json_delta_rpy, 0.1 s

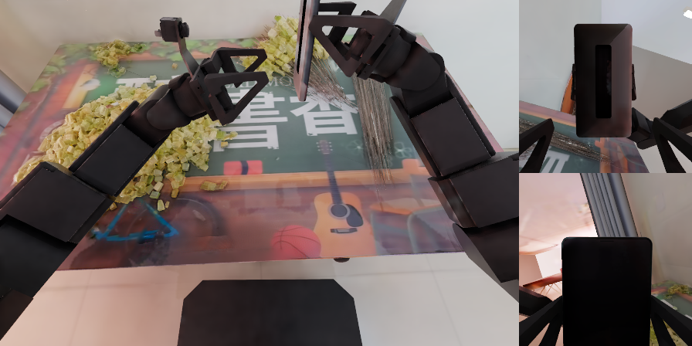R 547 -47 278, 10 93 36, 96 0 -28, 82. L 529 25 220, 11 -92 37, -96 1 30, 99. Base. Camera 220 25 441, 50 0 -87, -1 -100 -1

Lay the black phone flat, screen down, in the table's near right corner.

{"right": {"grip": 0.70}, "left": {"grip": 1.00}, "base": {"forward": 0.2, "left": -4.7, "turn_left": -0.6}}
